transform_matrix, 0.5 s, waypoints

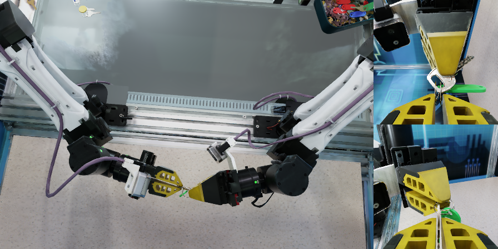R 193 -15 224, 22 97 0, 97 -22 -5, 2. L 206 22 233, 27 -96 -1, -1 1 -100, 5. Camera 168 4 752, -20 -2 -98, -8 100 0
right matrix: 0.049 0.973 0.224 0.193 -0.006 -0.224 0.974 -0.015 0.999 -0.049 -0.005 0.224; gripper: 0.002
left matrix: -0.964 -0.009 0.266 0.206 -0.266 0.013 -0.964 0.022 0.005 -1.000 -0.015 0.233; gripper: 0.005

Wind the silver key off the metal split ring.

right matrix: 0.032 0.999 -0.014 0.158 -0.007 0.015 1.000 -0.017 0.999 -0.032 0.008 0.228; gripper: 0.000
left matrix: -1.000 -0.005 0.006 0.166 -0.006 0.014 -1.000 0.021 0.005 -1.000 -0.014 0.237; gripper: 0.000
